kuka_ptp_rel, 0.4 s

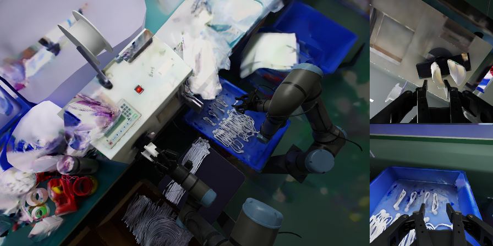R joints -91 -143 -141 61 101 -9, 506 -364 -149, 75 17 -64, 22 -98 0, 53. L joints -78 -115 -130 67 79 150, 629 212 213, 100 1 0, -1 87 -50, 40. Camera 477 189 1147, 14 -18 -97, -77 -64 0

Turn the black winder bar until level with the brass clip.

R: GRIP(52.3)
L: PTP_REL {A1 -1.54, A2 -1.07, A3 0.27, A4 0.92, A5 1.30, A6 17.06}
L: GRIP(40.0)
